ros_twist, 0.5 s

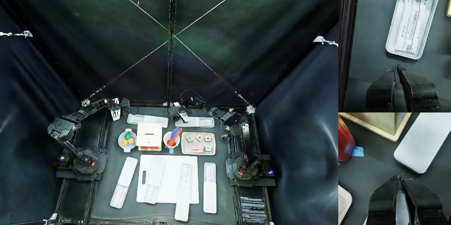R 289 -34 59, -32 55 -77, 86 51 1, 0. L 324 296 54, 9 -39 -92, -97 -23 1, 0. Camera -212 -6 1234, 43 0 -90, 3 -100 2

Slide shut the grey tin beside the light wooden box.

right_twist: {linear: {x: 0.000, y: 0.015, z: -0.070}, angular: {x: 0.00, y: 0.00, z: 0.00}}
right_gripper: {position: 0.000}
left_twist: {linear: {x: 0.001, y: -0.011, z: -0.060}, angular: {x: 0.00, y: 0.00, z: 0.00}}
left_gripper: {position: 0.000}
